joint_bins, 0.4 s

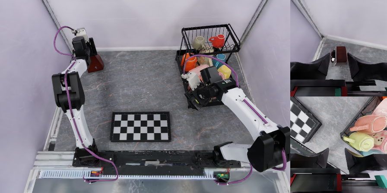R joints 18 73 59 -51 -10 -24, 250 -204 154, 34 30 -89, 71 -71 3, 60. L joints 7 123 93 9 -6 -2, 613 400 158, 90 21 -37, 23 -97 0, 62. Camera -171 20 942, 50 3 -87, 1 -100 -3

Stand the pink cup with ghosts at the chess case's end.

95 117 129 140 129 149 148 128 128 127 132 130 129 220
